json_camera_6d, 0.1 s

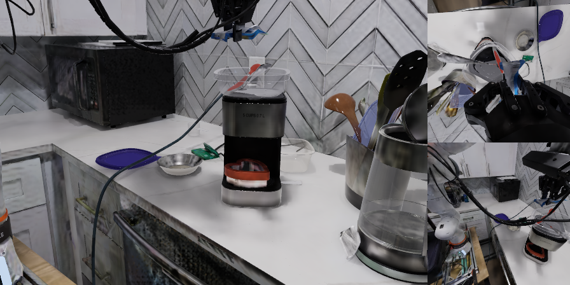R 43 -242 830, 4 86 52, -60 -39 70, 29. Camera 392, 0 -96 -29
{"arm": {"position": [0.043, -0.242, 0.830], "rotation": [-0.800, 0.340, -0.494, -0.598, -0.391, 0.700], "gripper": 0.029}}

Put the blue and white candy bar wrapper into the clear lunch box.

{"arm": {"position": [0.080, -0.213, 0.826], "rotation": [-0.800, 0.332, -0.499, -0.599, -0.388, 0.701], "gripper": 0.000}}
